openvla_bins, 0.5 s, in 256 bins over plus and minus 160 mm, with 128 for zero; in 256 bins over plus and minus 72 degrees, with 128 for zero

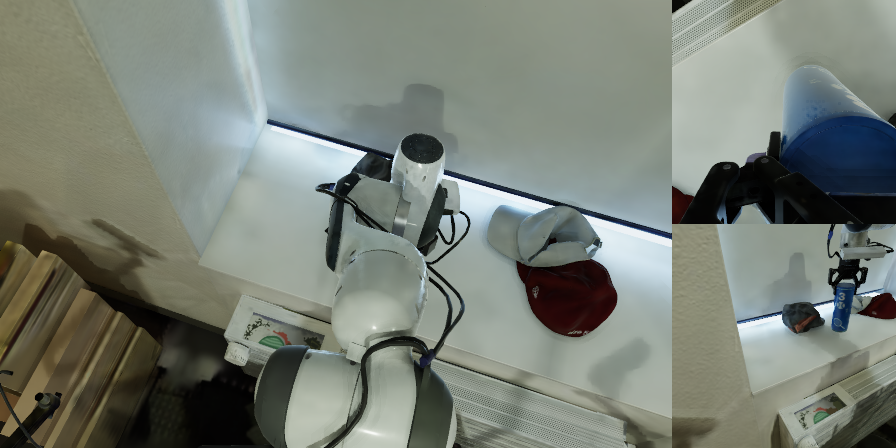R 143 33 1219, 0 46 89, -68 -65 34, 77. Camera 1311, 1 -45 -89

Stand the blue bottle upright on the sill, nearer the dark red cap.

140 142 153 128 129 130 107
